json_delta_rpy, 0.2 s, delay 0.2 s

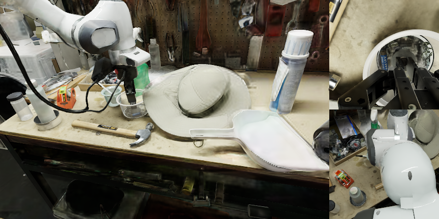R 557 -299 35, -2 -1 -100, 90 45 -2, 14. Camera -18 -617 437, 78 27 -56, 27 -96 -8

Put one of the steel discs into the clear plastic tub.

{"arm": {"position": {"x": -0.4, "y": 0.1, "z": 0.1}, "grip": 0.00}}
